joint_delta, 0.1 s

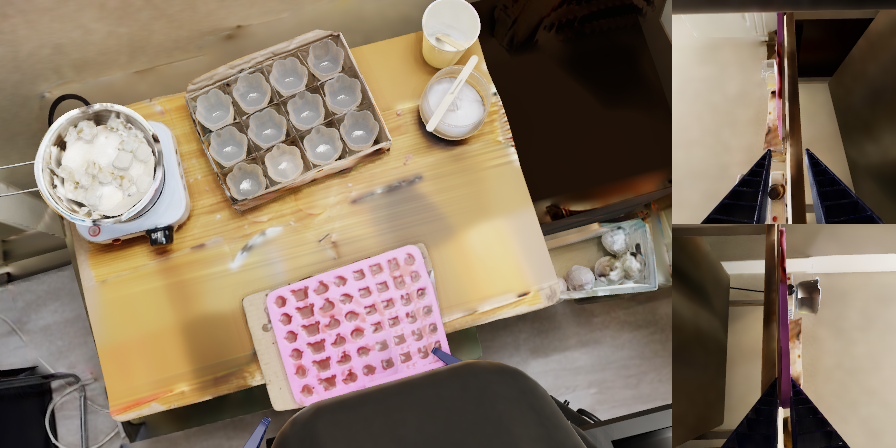R joints 15 -44 65 -71 154 74 -14, 121 -134 8, 71 70 1, -1 0 100, 12. L joints 39 11 -1 -72 -45 -82 154, 89 125 3, 69 -72 -1, -1 0 -100, 35. Camera 179 -3 946, 17 -4 -99, -26 -96 0

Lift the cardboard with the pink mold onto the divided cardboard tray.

R500500500500500500500488 L499480484467485536491499
